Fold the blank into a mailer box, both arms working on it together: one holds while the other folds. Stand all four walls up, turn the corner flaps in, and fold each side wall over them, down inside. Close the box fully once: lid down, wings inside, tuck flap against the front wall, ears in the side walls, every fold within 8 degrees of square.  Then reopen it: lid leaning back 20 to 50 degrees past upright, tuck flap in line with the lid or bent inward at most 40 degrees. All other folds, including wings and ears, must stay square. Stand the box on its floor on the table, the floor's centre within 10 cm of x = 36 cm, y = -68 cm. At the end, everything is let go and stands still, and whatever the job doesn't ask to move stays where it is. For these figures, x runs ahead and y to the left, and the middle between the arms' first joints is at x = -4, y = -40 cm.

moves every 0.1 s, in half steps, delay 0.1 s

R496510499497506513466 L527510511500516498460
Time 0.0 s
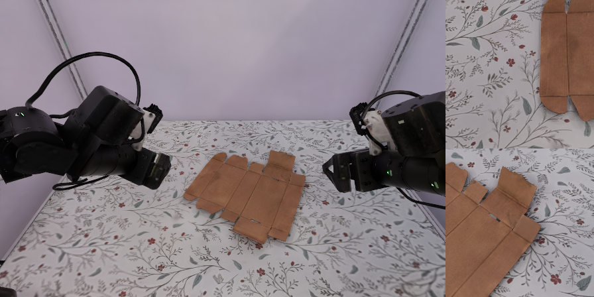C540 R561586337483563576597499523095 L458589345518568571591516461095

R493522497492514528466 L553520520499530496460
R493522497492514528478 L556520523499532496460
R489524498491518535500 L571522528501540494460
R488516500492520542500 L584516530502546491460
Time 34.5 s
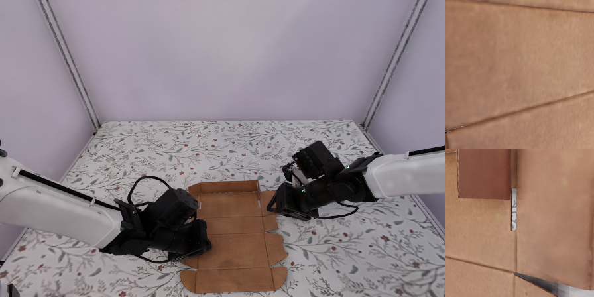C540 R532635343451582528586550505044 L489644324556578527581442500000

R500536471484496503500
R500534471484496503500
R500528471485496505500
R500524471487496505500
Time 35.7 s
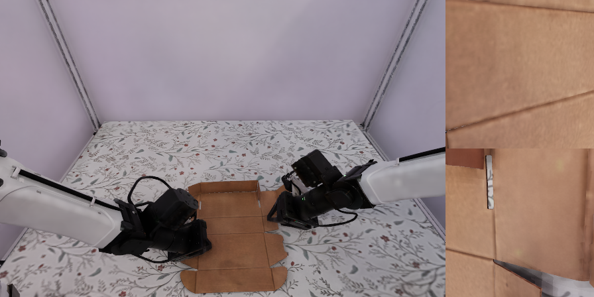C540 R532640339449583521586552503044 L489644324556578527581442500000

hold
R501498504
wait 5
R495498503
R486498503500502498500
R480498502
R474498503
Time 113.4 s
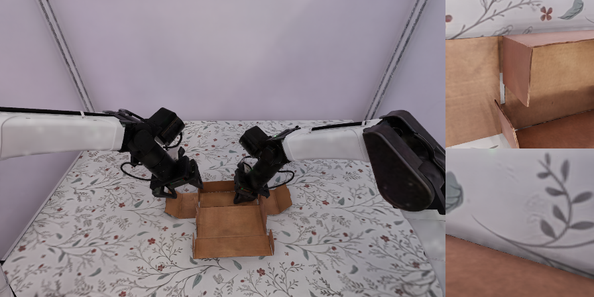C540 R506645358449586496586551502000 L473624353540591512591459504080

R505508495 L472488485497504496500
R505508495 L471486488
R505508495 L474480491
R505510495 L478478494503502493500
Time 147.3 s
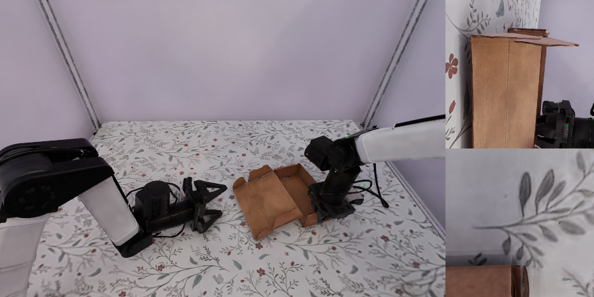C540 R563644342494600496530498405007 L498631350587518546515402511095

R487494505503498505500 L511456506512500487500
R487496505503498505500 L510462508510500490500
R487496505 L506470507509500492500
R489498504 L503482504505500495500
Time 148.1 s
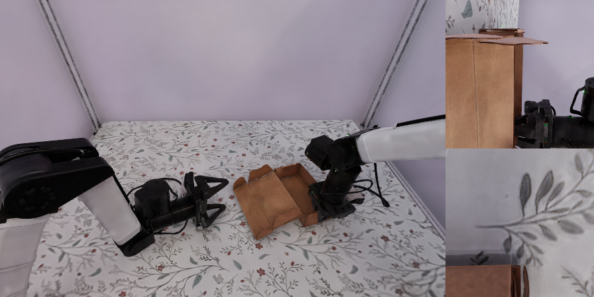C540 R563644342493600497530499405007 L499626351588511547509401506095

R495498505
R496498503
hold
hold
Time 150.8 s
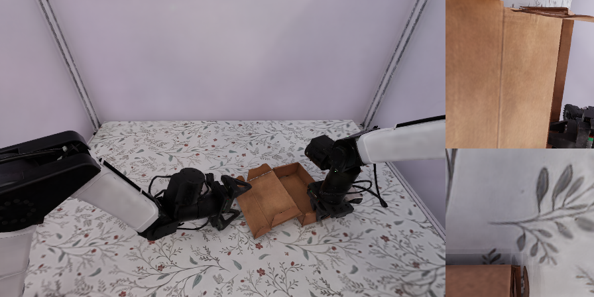C540 R562644343492600498530501405007 L512631350583536543531407519095

L500514498
L502504500
hold
hold
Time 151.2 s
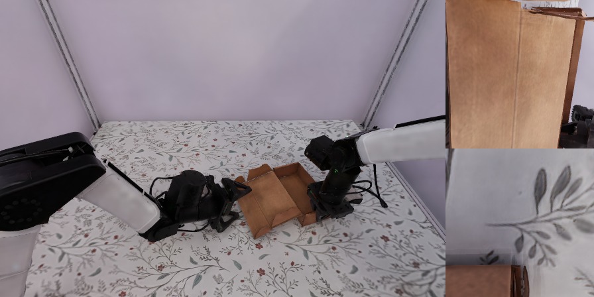C540 R562644343492600498530501405007 L512633350582537543532407518095

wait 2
L509502502
L518504507
L524502507
L526502507
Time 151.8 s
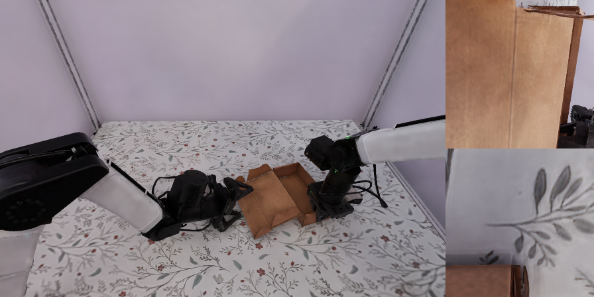C540 R562644343492600498530501405007 L514633351583536542532407517095

L520502506
L516506507497498505500
L509502504495498505500
L505494503497498505500
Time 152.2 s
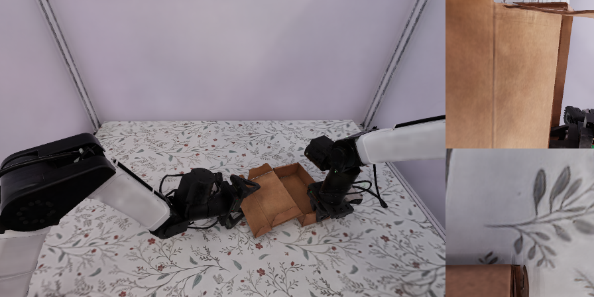C540 R562644343492600498530501405007 L518632352584535543531406516095

L500476500500498498500
L498458500502498491500
L498444500507498484500
L498432500509498476500
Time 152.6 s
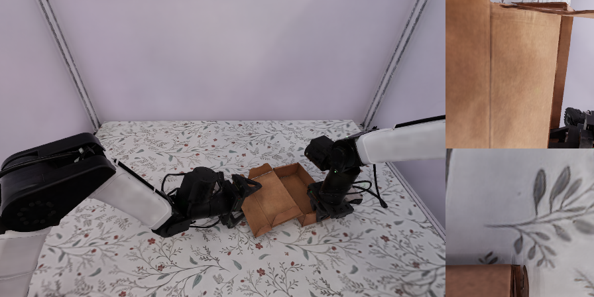C540 R562644343492600498530501405007 L519631352583535543531406516095

L513436505509498476500
L526448507508498478500
L543460512503498485500
L559470517498498492500
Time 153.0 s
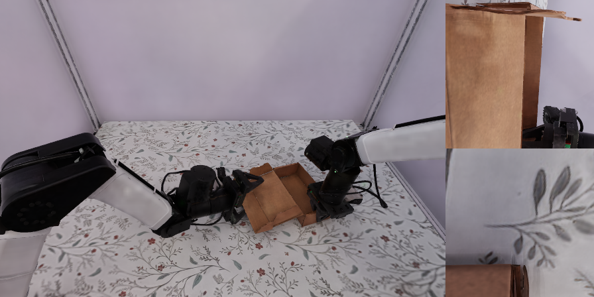C540 R562644343492600498530501405007 L522625353586525544523403510095

L552470516497498495500
L537472511494498499500
L518472507492498502500
L509474506492496502500
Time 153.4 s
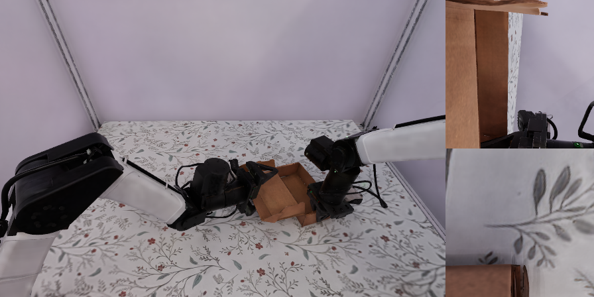C540 R562644343492600498530501405007 L530620355587521544520402508095

L507464505494496499500
L509450504495498497500
L507450503497498495500
L504452501497498495500
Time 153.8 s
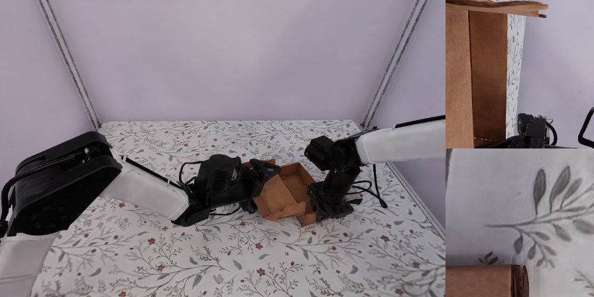C540 R562644343492600498530501405007 L532619356586524544522403509095

L500456500497498495500
L498458500497498495500
L498456500497498495500
L498458500497498495500
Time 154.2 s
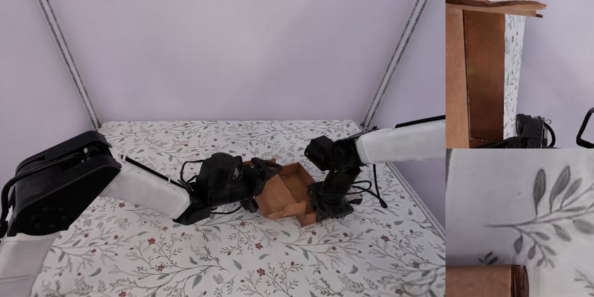C540 R562644343492600498530501405007 L532618356586524544522403510095

L498458500499498494500
L498464502501498494500
L500478502
L500494502
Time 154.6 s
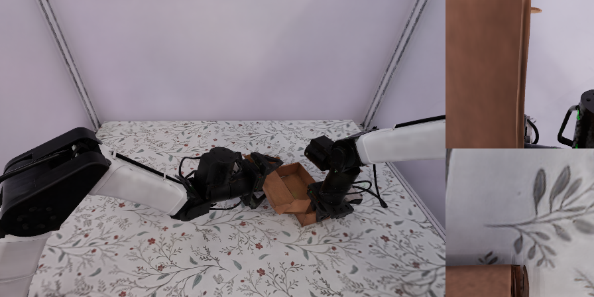C540 R562644343492600498530501405007 L532613356587522545519402511095

L500504500
L500506500
L500506500
L500506500
L500506500
L500506500
L500506500
L500504500
L500504500
L500504500
L500504500
L500504500
L500504500
L500504500
L500504500
L498520498493502514500
L494534499485502528500
L491544496479502539488
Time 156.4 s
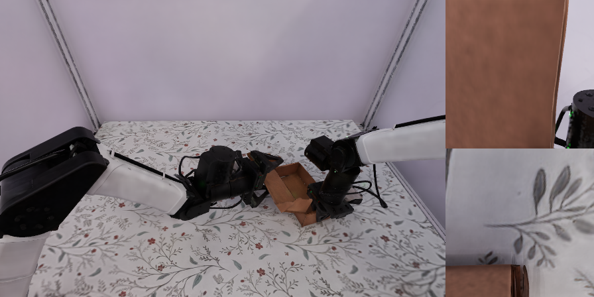C540 R562644343492600498530501405007 L532613356586525545521403512095

L487548495477502548488
L480534492480500541476
L476518491486500531483
L474510491491500518473
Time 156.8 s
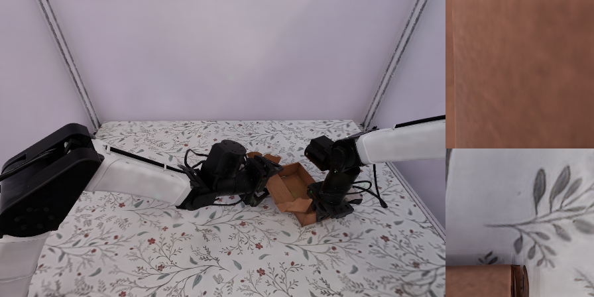C540 R562644343492600498530501405007 L532619356581542542536409521068

L478502492496502509483
L482504493499502504475
L480510492499502506484
L480512492499500506490
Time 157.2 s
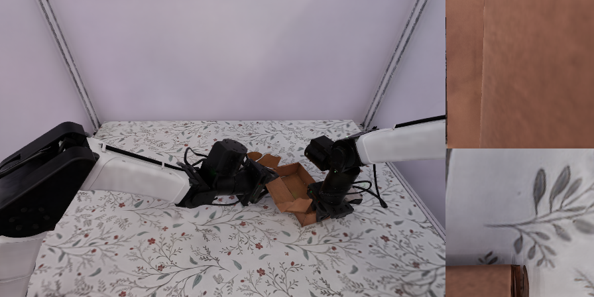C540 R562644343492600498530501405007 L531619356580544541539410521036

L480512492499500504487
L480510494499500504488
L480512494499500504482
L480510494498500502489
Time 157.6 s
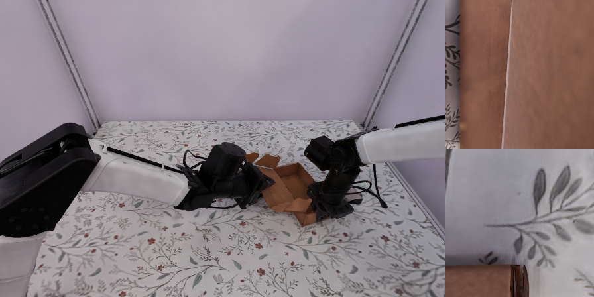C540 R562644343492600498530501405007 L530622355579545541540411522020

L483508495498500502488
L483506497498500502494
L487502497
L487502497
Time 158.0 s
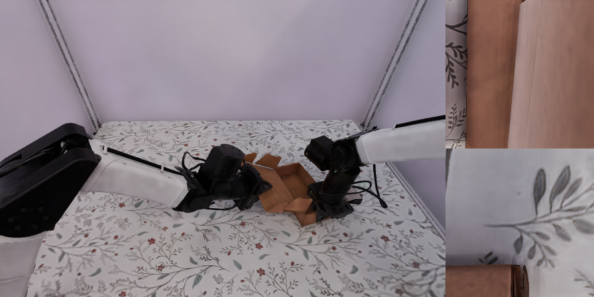C540 R562644343492600498530501405007 L529622355579545541540411522007

L487502497
L487502497
L489502496
L493498495
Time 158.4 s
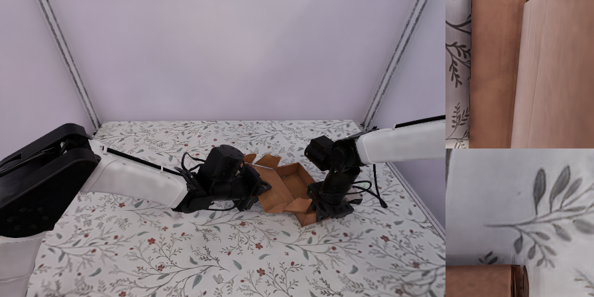C540 R562644343492600498530501405007 L528623354579546541540411522006

L495496497
L496498499
L498502498
L498504500
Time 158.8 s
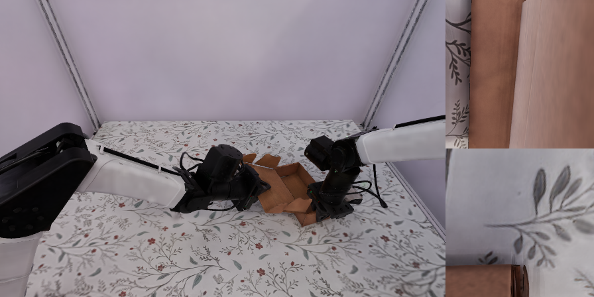C540 R562644343492600498530501405007 L528622354579546541540411522006

L498504500
L498504500
L498504500
hold
hold
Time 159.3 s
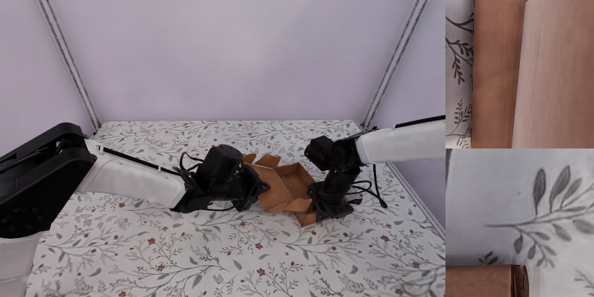C540 R562644343492600498530501405007 L528622354579546541541411522006

hold
R500500502
hold
R502500498498500498529
R505500493496500499529
R506470489493502497520
R508438488493502497500
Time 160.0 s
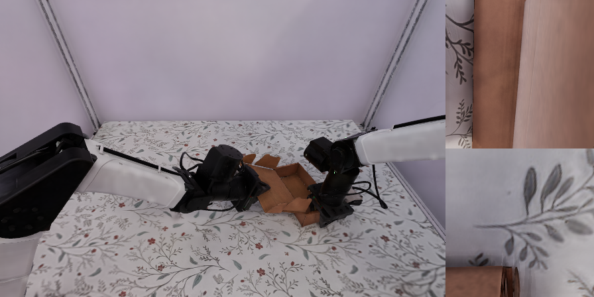C540 R562645342493600497531499405035 L528623354579547541541412522006

R507410494496502499500
R500384510504502501500
R491390526514500507500
R488406529518498509500
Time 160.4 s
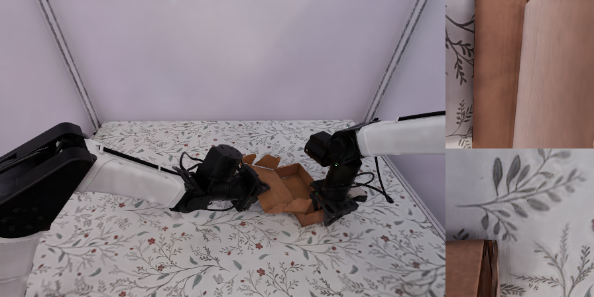C540 R563636341494600492531495405036 L528623354579547541541412522006

R503434526524490518500
R516452527530482527500
R527458533538474535500
R532458545543472540500
